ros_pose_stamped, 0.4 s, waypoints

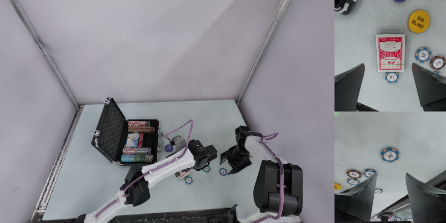R 240 -331 62, 0 0 -100, -90 -43 0, 54. L 256 -104 80, 47 30 -83, 52 -86 -1, 85. Camera -79 -14 869, 66 -3 -75, -5 -100 0
right_pose: {position: {x: 0.2403, y: -0.3314, z: 0.0622}, orientation: {x: 0.845, y: -0.535, z: -0.001, w: 0.000}}
right_gripper: {position: 0.0539}
left_pose: {position: {x: 0.2563, y: -0.1038, z: 0.0802}, orientation: {x: -0.922, y: -0.256, z: -0.280, w: 0.083}}
left_gripper: {position: 0.0846}

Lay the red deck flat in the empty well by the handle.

right_pose: {position: {x: 0.2403, y: -0.3329, z: 0.0189}, orientation: {x: 0.840, y: -0.543, z: -0.008, w: -0.002}}
left_pose: {position: {x: 0.2650, y: -0.1020, z: 0.0332}, orientation: {x: -0.919, y: -0.256, z: -0.288, w: 0.079}}
